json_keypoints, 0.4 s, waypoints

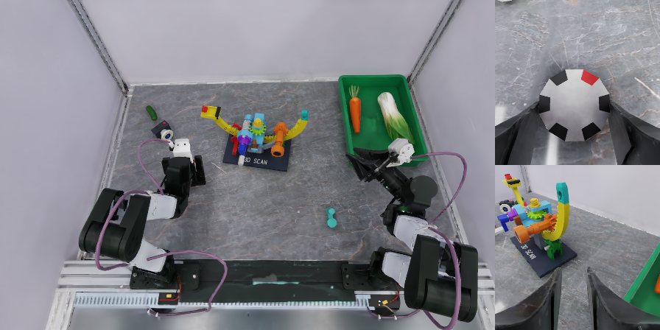R 295 -234 202, 75 64 15, 65 -76 0, 24. L 340 266 27, 86 8 -50, 9 -100 0, 70. Camera -149 24 948, 48 4 -88, 1 -100 -4
{"right": {"points": [204.5, -311.1, 184.3, 280.3, -217.1, 202.2, 309.1, -250.9, 202.2]}, "left": {"points": [237.1, 256.4, 87.3, 344.2, 221.1, 26.5, 336.3, 310.4, 26.9]}}

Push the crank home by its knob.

{"right": {"points": [203.7, -310.4, 183.7, 279.9, -216.7, 201.3, 308.6, -250.6, 201.2]}, "left": {"points": [252.5, 272.3, 196.0, 347.6, 229.1, 126.4, 352.9, 302.6, 127.0]}}
